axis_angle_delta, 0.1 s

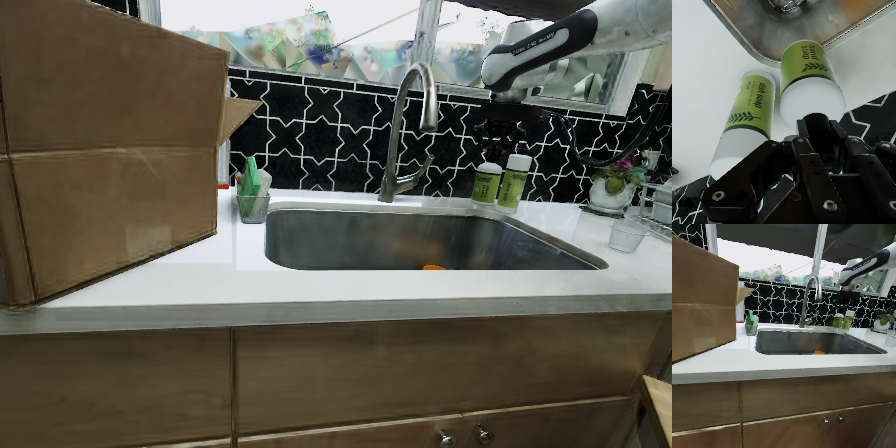R 557 559 414, 35 3 -94, -13 99 -1, 25. Camera -517 424 489, 81 49 -32, 54 -83 10

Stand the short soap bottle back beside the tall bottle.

position: 2.3 2.3 -1.1; rotation: 0.26 -0.45 -0.85 3.0; gripper: 0.0
